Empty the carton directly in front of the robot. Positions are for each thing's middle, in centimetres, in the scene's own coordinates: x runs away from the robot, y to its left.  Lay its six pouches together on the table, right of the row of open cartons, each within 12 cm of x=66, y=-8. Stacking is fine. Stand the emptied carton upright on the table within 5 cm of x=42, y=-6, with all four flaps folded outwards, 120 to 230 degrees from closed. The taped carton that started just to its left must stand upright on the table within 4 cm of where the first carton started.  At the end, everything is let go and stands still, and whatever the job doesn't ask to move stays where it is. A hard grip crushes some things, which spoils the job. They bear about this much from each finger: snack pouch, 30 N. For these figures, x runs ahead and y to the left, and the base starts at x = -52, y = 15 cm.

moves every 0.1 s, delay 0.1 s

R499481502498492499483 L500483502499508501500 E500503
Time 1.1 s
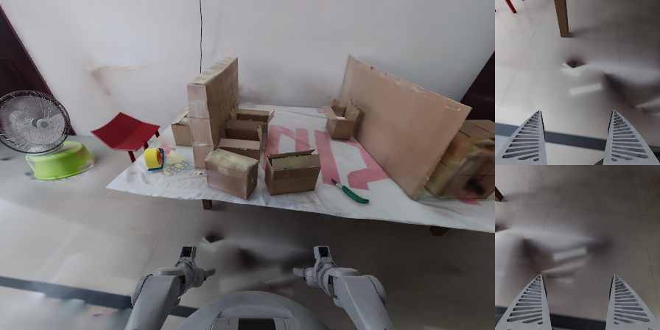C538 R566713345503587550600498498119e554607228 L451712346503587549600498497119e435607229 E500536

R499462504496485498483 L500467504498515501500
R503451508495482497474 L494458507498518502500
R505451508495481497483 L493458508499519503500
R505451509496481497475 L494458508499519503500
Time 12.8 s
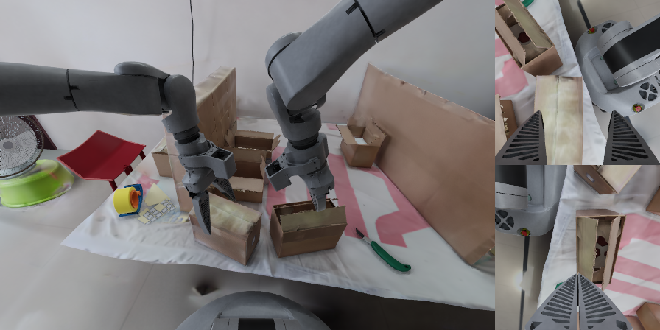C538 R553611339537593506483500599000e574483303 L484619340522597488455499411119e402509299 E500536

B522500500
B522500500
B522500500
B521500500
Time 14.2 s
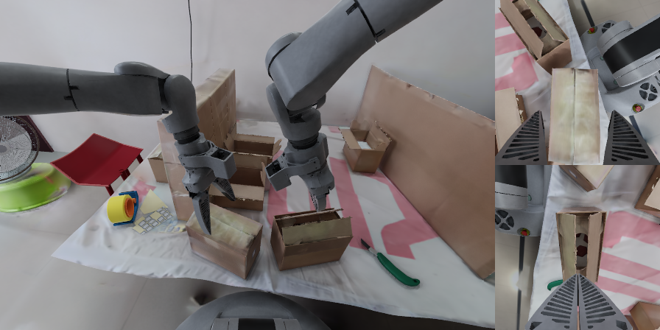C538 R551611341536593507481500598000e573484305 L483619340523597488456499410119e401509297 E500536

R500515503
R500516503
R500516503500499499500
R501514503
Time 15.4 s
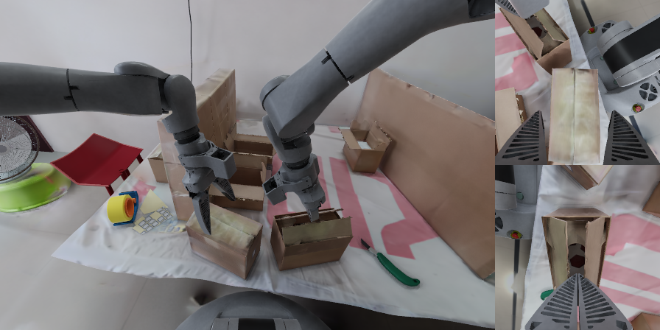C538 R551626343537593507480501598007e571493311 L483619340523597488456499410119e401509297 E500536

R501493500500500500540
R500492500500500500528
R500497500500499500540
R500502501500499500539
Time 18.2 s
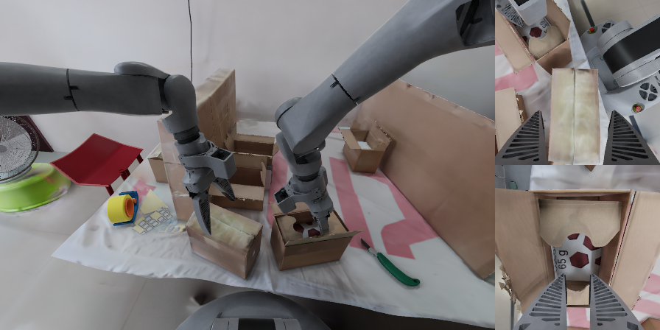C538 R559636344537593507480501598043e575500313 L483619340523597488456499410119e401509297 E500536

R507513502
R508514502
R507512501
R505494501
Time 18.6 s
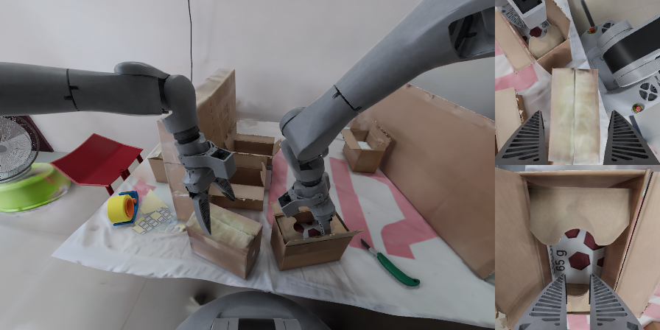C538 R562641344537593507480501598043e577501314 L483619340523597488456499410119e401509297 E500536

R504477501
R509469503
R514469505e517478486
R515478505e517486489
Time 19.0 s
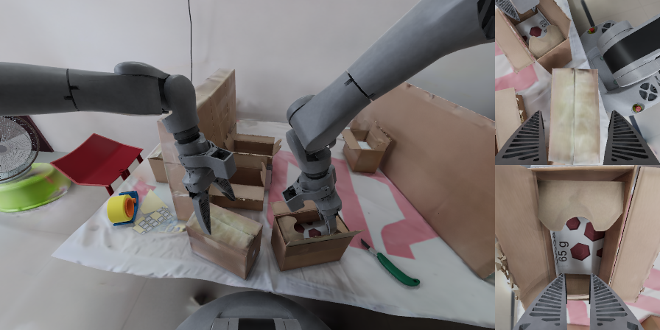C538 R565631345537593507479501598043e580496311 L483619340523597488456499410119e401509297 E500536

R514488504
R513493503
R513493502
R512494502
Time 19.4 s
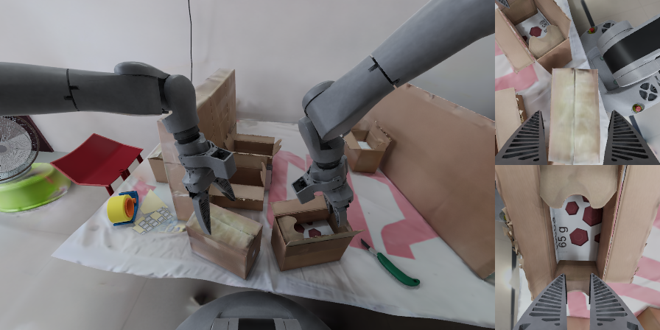C538 R571628346537593507480501598043e585492308 L483619340523597488456499410119e401509297 E500536

R512498503
R513501503
R514502502
R513502502
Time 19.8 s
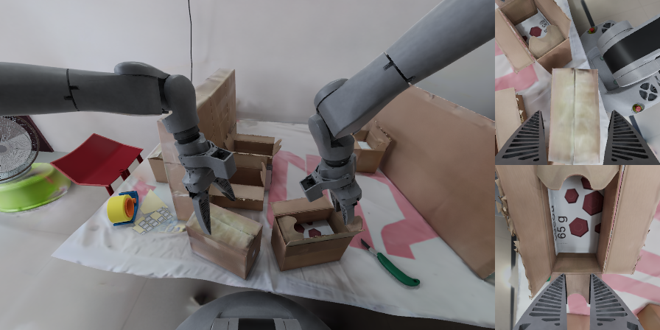C538 R576628348537593507480501598043e588491306 L483619340523597488456499410119e401509297 E500536

R511506501
R510509501
R508509501
R493496499499500507500
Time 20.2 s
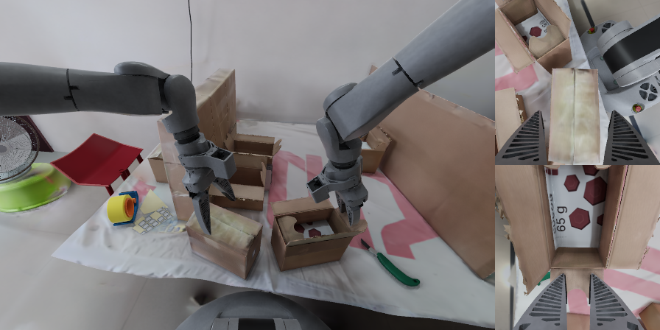C538 R581630348537593507480501598043e592491304 L483619340523597488456499410119e401509297 E500536

R479484497498500514500
R473477497497500517500
R473476497497500517500e535496473
R484484499499500510500e523501484
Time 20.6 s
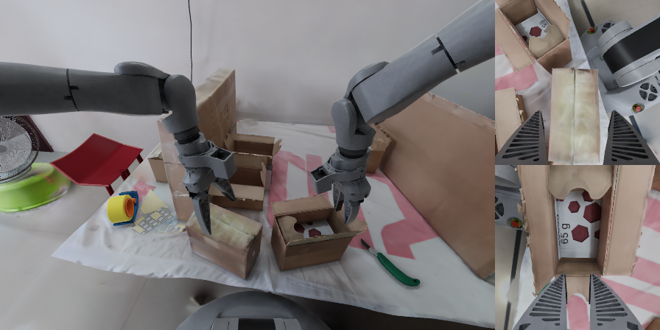C538 R573625346520598503479501598043e599489299 L483619340523597488456499410119e401509297 E500536

R494494500501500504500
R498499500
hold
hold
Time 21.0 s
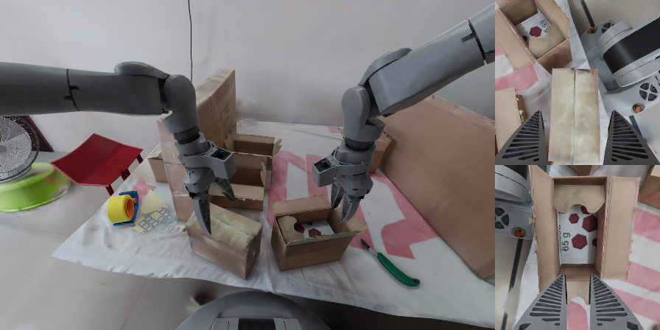C538 R570622346513599502480500598043e605489295 L483619340523597488456499410119e401509297 E500536

hold
hold
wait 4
R494501499499500504500
R488502498498500508500
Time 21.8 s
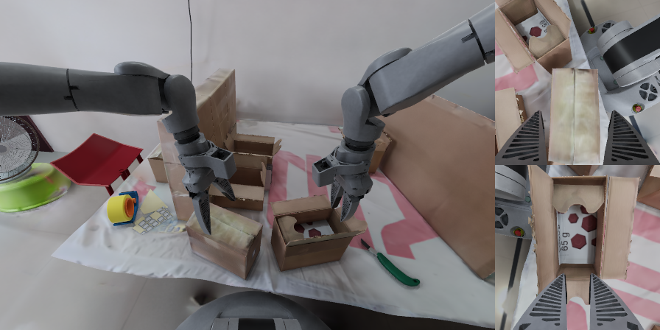C538 R569622346511599503479500598043e606490294 L483619340523597488456499410119e401509297 E500536

R486503497497501509500
R487504496498501509500
R487505495498501510500
R487505496497500510500e518518493
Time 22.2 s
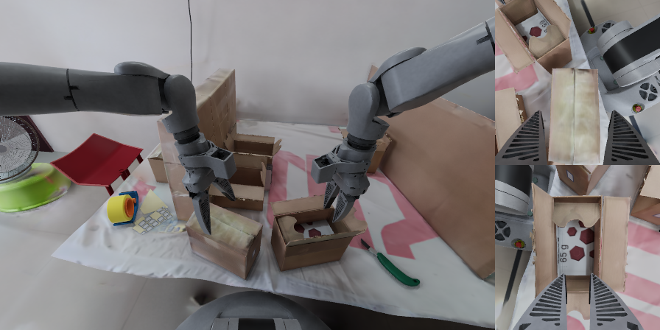C538 R563623346500600501479499598043e610493292 L483619340523597488456499410119e401509297 E500536

R486505497497500510500e517520494
R485506495497501510500
R491504496498501506500
R492505496499500506500
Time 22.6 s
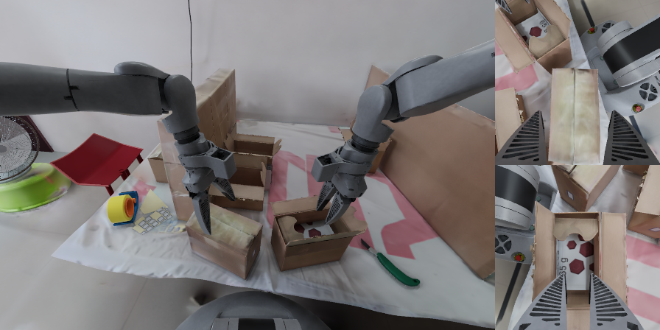C538 R558624345486599498480500598043e616499290 L483619340523597488456499410119e401509297 E500536

R489506496498500507500
R488508496497500509500
R487508495497500509500e511521495
R490506495498501507500
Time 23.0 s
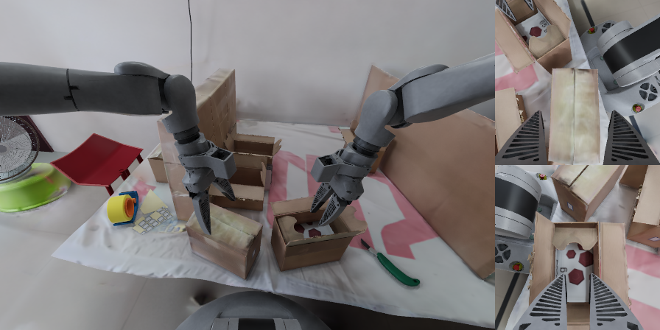C538 R553627344476597496479499598043e619504288 L483619340523597488456499410119e401509297 E500536

R490507495498501506500
R489508496498500507500
R487509496498500508500
R488509496498500508500
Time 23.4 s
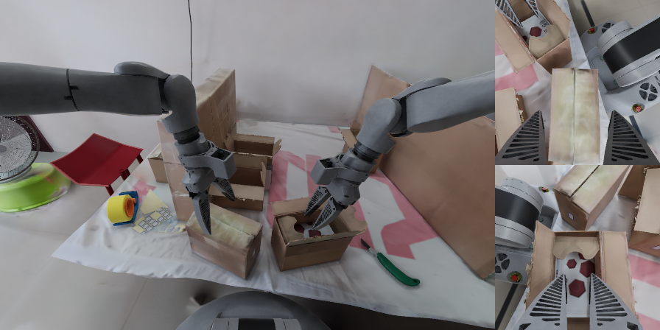C538 R548629343466594493480500598043e622510287 L483619340523597488456499410119e401509297 E500536

R488508497498500508500
R490510497499500505500
R491513497
R491513496
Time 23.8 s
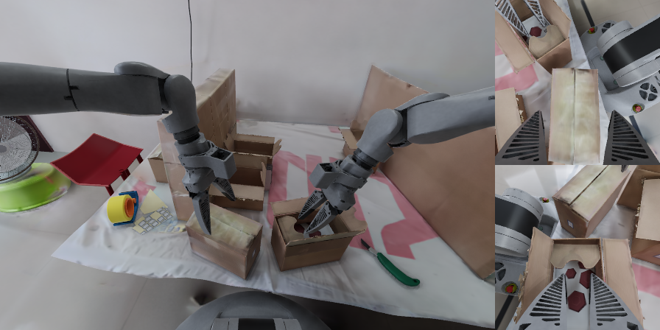C538 R544633343460591493480499598043e623514288 L483619340523597488456499410119e401509297 E500536

R491513495499500501500
R493510496e499509503
R493510496
R494513496
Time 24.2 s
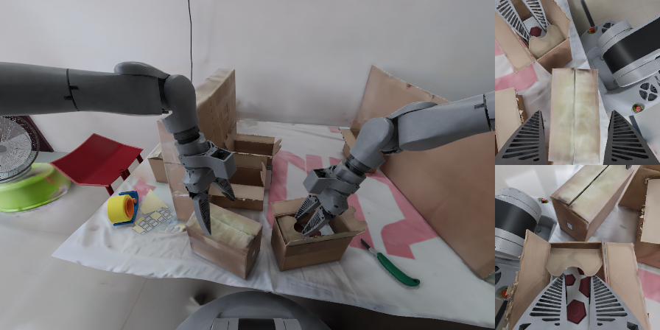C538 R541637342459591493480499598043e622517290 L483619340523597488456499410119e401509297 E500536

R493514496
R492514496
R495510496
R496492496
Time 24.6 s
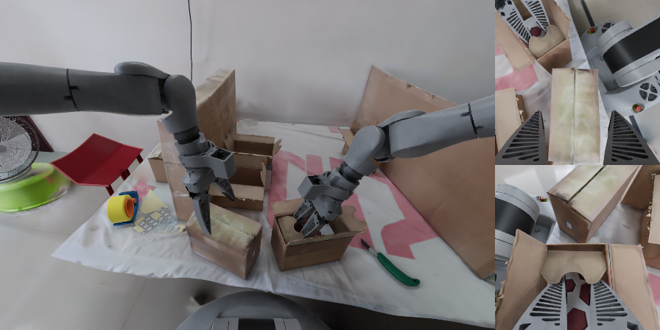C538 R538641341459591492479499598043e621518291 L483619340523597488456499410119e401509297 E500536

R496476498
R492468498
R488468498
R486478497e499495499
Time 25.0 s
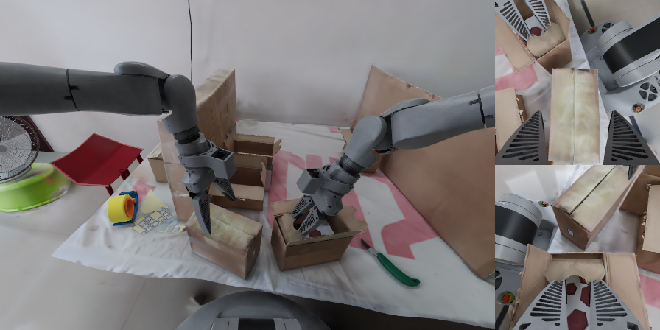C538 R535631340459591492480499598043e620515291 L483619340523597488456499410119e401509297 E500536

R486488497e498499502
R488495494
R487496493
R488496495
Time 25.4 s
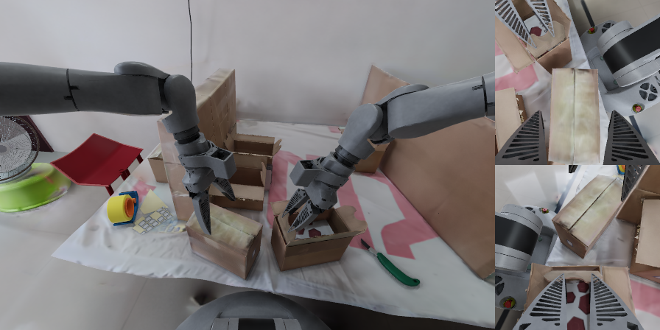C538 R530627340459591493480499598043e620514292 L483619340523597488456499410119e401509297 E500536

R487499495
R486503495
R486505494
R487505494
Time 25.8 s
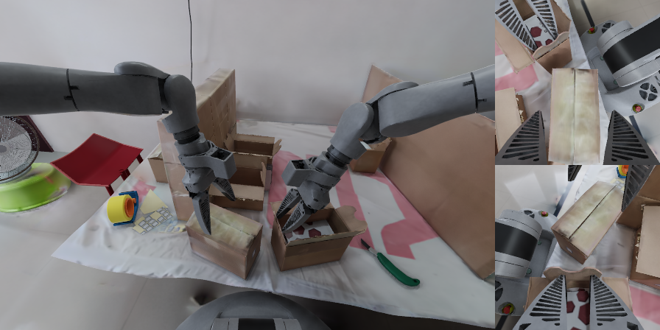C538 R525627339459591493480498598043e617513295 L483619340523597488456499410119e401509297 E500536

R488508494
R489511494
R492510494
R506496497
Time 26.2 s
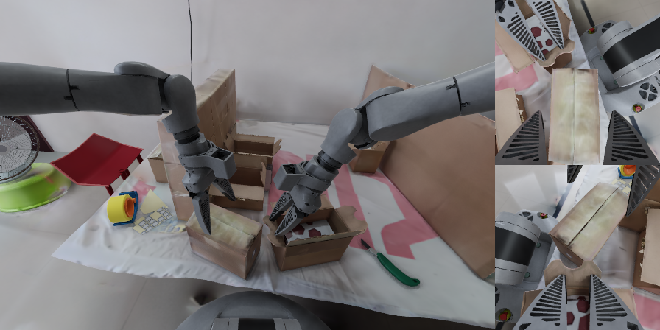C538 R520630338459591493479499598043e616513296 L483619340523597488456499410119e401509297 E500536

R519483501
R526477505e517499479
R526476506e517500479
R515485503
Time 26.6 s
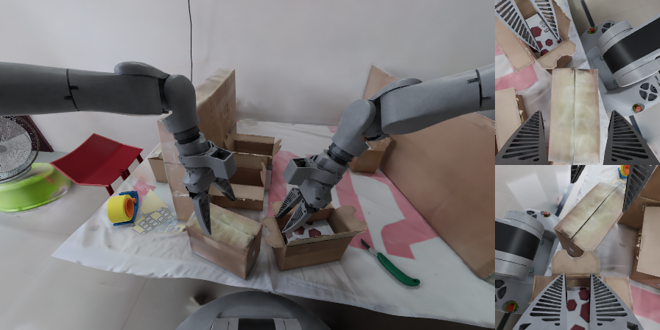C538 R528624339459591492479500598043e619513293 L483619340523597488456499410119e401509297 E500536

R505494502
hold
hold
R501501498
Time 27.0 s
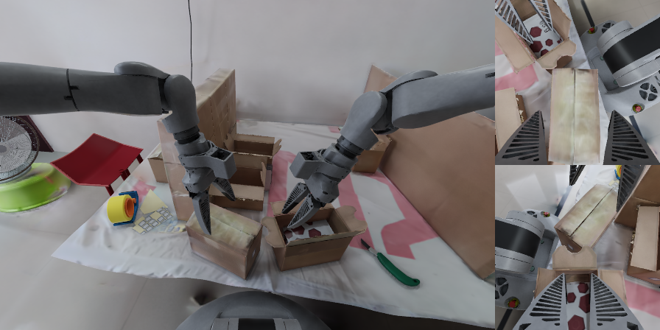C538 R530622339459591492480499598043e621513290 L483619340523597488456499410119e401509297 E500536

R501501498
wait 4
R505503500500500500505
R510507501500500501505
R511508502
R511509501
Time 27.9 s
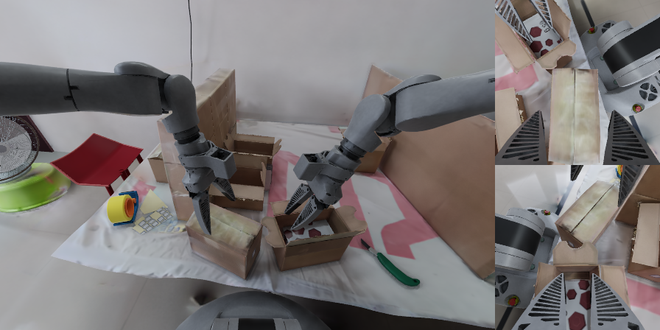C538 R533623340459591492480499598046e622514289 L483619340523597488456499410119e401509297 E500536

R511510500
R511510500
R507506500
R507507500
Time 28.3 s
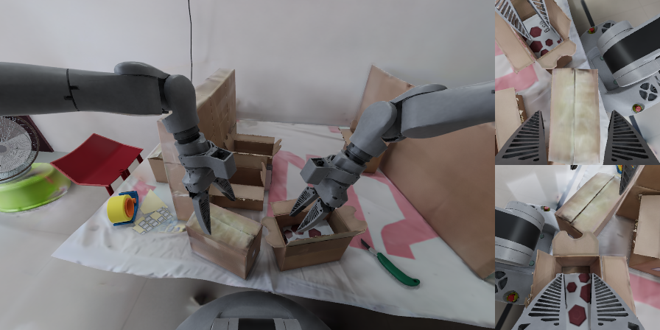C538 R538627341458591492480499598047e624516287 L483619340523597488456499410119e401509297 E500536

R509510500
R510512499
R509512500
R509512500
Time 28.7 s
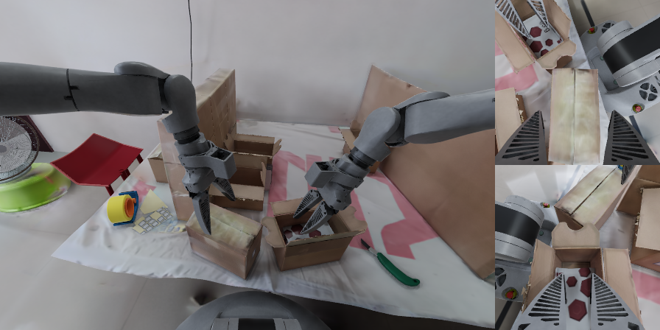C538 R541631341458591492480499598047e624518286 L483619340523597488456499410119e401509297 E500536

R507509499
R506510499
R506512500
R507514500
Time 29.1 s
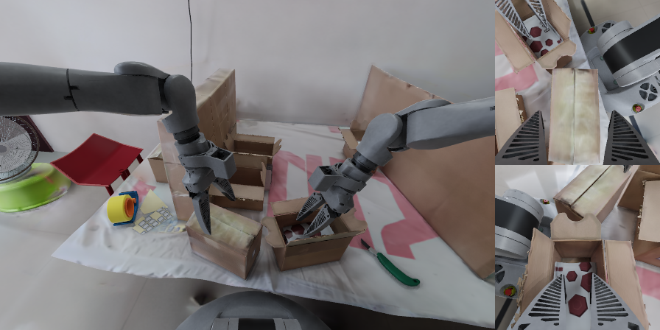C538 R544634341458591492480499598047e625521285 L483619340523597488456499410119e401509297 E500536

R506514500e501512499
R506514500e501512499
R505514499
R505512500
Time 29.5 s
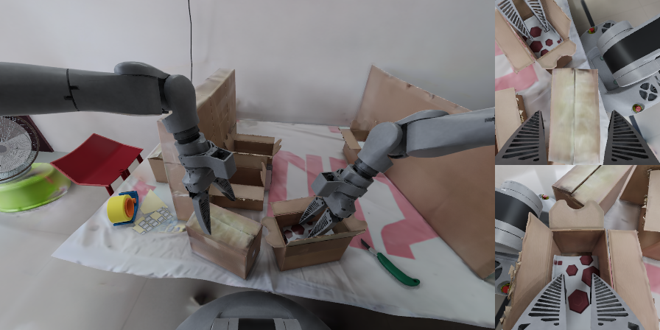C538 R547640342458591492480499598047e625524285 L483619340523597488456499410119e401509297 E500536

R504511501
R503510501
R501506500500500500540
R500502500500499500540
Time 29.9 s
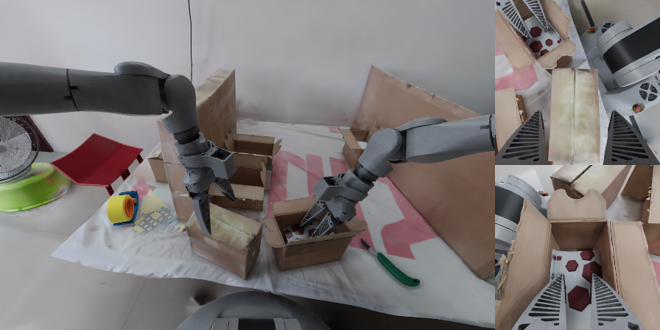C538 R549643342458591492480500598065e625525285 L483619340523597488456499410119e401509297 E500536

R500501500500499500535
R499501500500500500527
R499501500500500500527
R499501500500500500527
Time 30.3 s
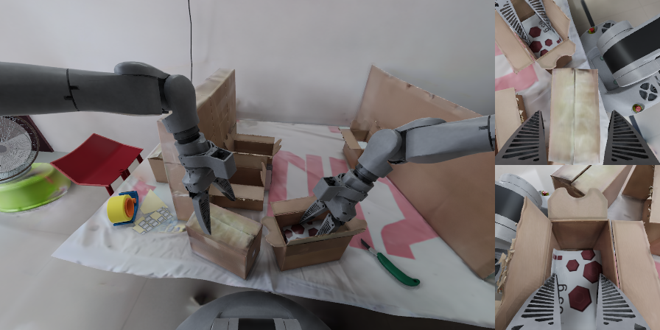C538 R549643342458590492479499598072e625525285 L483619340523597488456499410119e401509297 E500536

R499501500500500500527
R500501500500500500527
R500492500500500500527
R500483500500500500527
R499476501500500500527
R498475501500501501527
R498484501500501501527e503499494
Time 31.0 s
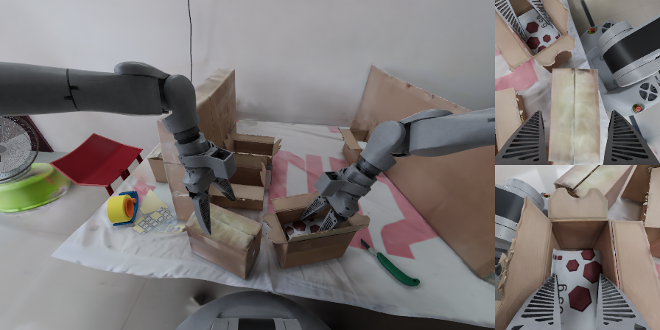C538 R549636342459591491479500598072e626523284 L483619340523597488456499410119e401509297 E500536

R498493500500501500527
R499498500500500500527
R499499500500500500527
R499499501500500501527
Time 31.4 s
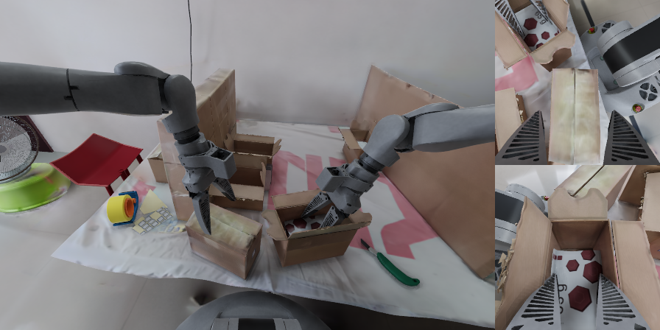C538 R549635342459591491480500598072e627523283 L483619340523597488456499410119e401509297 E500536

R498499501500500501527
R498499500500500500527
R499499500500500500527
R499499500500500500527
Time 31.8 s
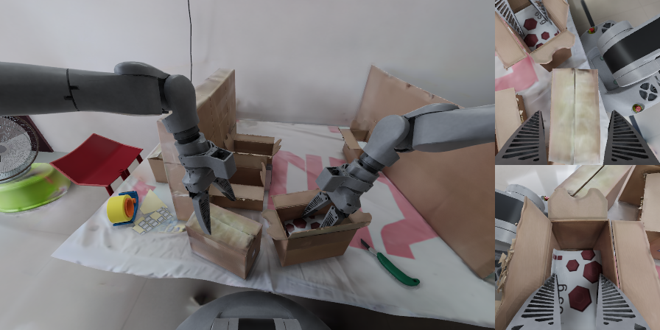C538 R549635342458591491480500598072e626523283 L483619340523597488456499410119e401509297 E500536

R499499501500500500527
R499499501500500500527
R500499500500500500527
R500499499500500500527
R500500499500500500527
R500500499500500500527
R504500504500504500527
R507500510500508500527
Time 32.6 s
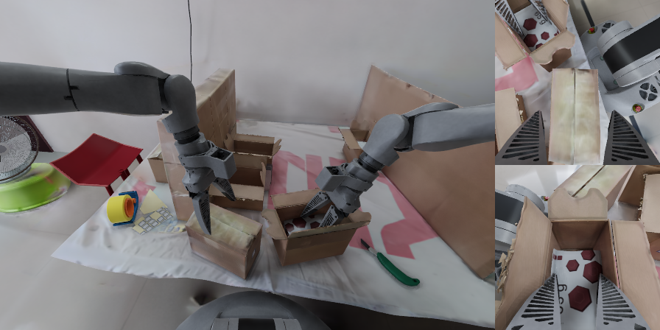C538 R549634342458590492481500598072e627523283 L483619340523597488456499410119e401509297 E500536

R509501513500510500527
R510501513501510500527
R510500513501510500527
R509500512500510500527
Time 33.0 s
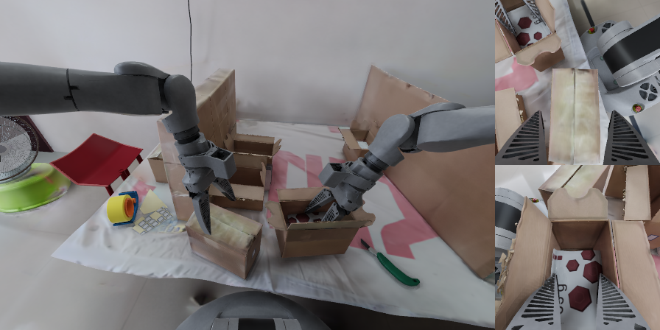C538 R552634347457590497493500600072e628524281 L483619340523597488456499410119e401509297 E500536

R509500513500510500527
R510500514500509500527
R509499514501509500527
R509500514501510500527
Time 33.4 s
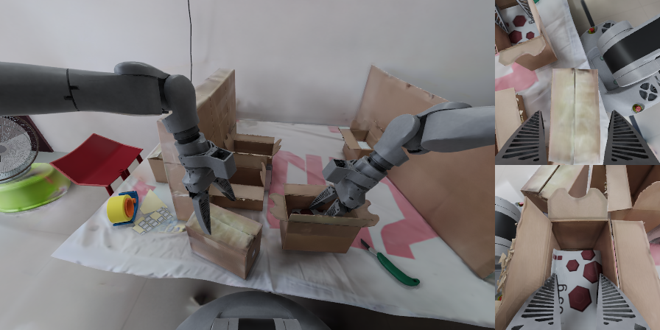C538 R556635352457590503508500600072e628525280 L483619340523597488456499410119e401509297 E500536

R509499513500510500527
R509499514501509500527
R510500514501510499527
R509499514500510499527
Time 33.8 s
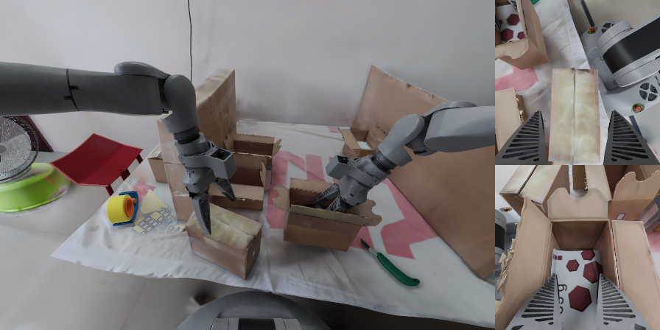C538 R559635357458590509522500598072e629525279 L483619340523597488456499410119e401509297 E500536

R509499514500509500527
R509500513501509500527
R510501512500510500527
R509500512500510500527
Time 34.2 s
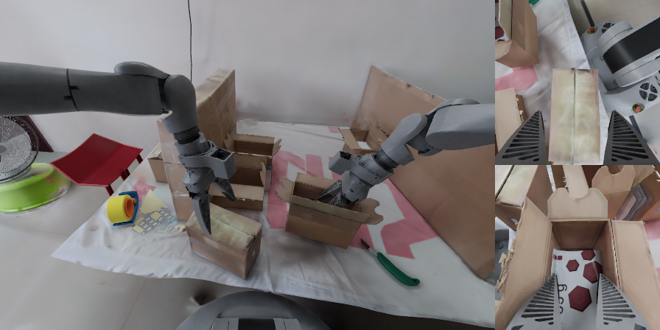C538 R562634362459590515534500594072e629525279 L483619340523597488456499410119e401509297 E500536

R510501514501510499527
R509501512500509499527
R509501512500509500527
R510501513500509500527
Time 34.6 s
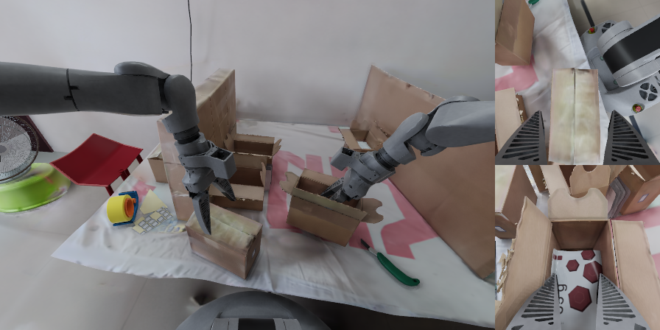C538 R565634367462590520547500588072e629526279 L483619340523597488456499410119e401509297 E500536

R510501513500509499527
R509501514500509499527
R509501513500509500527
R509502513500510499527
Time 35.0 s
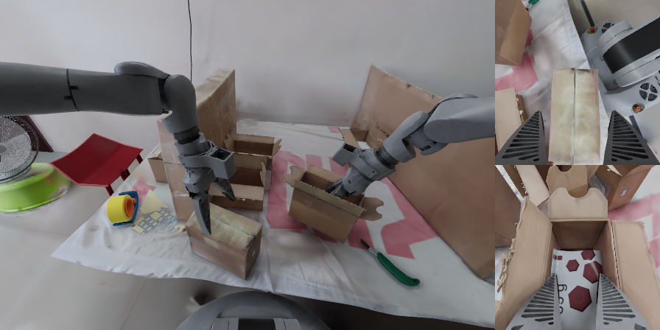C538 R569634372465590525558500582072e628526281 L483619340523597488456499410119e401509297 E500536

R509502513500510499527
R509502513500509499527
R507501508500505499527
R506501508500505500527
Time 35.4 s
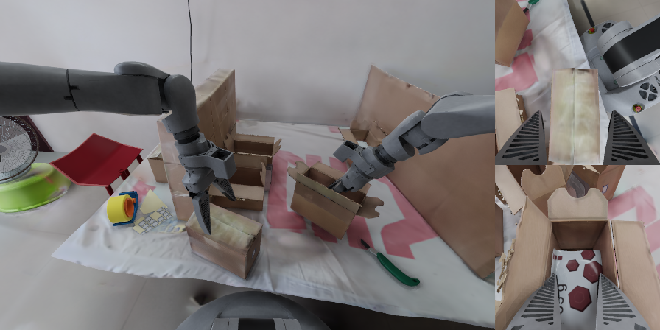C538 R571634377469591528567500574072e627527282 L483619340523597488456499410119e401509297 E500536

R506501512501508500527
R508501514501509499527
R508501513500509499527
R506501509500506499527
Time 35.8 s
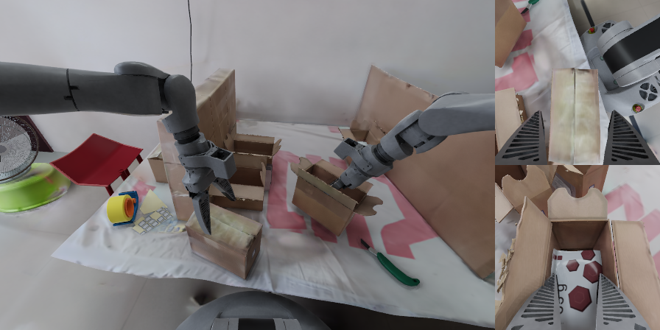C538 R574634382472590533576500565072e626527284 L483619340523597488456499410119e401509297 E500536

R506502509500505499527
R507501511500507500527
R508500514500509500527
R508501514500509499527
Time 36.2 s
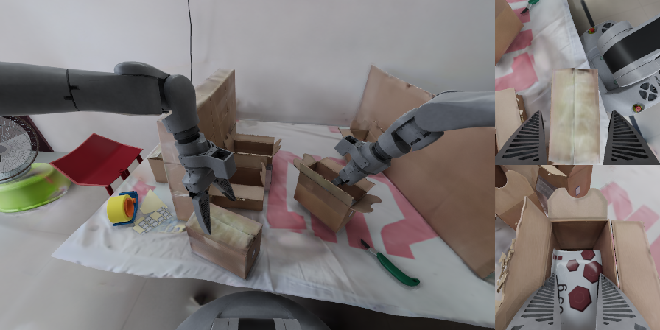C538 R576634386475590535582500557072e625527286 L483619340523597488456499410119e401509297 E500536

R506502510500506499527
R505502509500506499527
R506501512500507500527
R507500514500508500527
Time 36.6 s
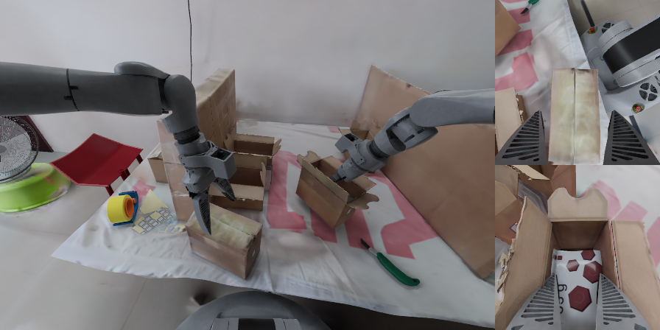C538 R578634391479590537587500549072e623528289 L483619340523597488456499410119e401509297 E500536

R508501514500509499527
R506501510500506499527
R505501510500506499527e496507506
R506501512500508499527e495508507
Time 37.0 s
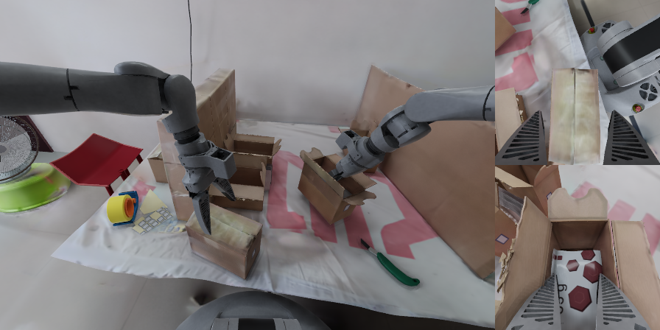C538 R580633396483590540592500539072e621528292 L483619340523597488456499410119e401509297 E500536

R508505511499508499527
R508504511499508499527
R505501511500506500527
R505501510500506500527
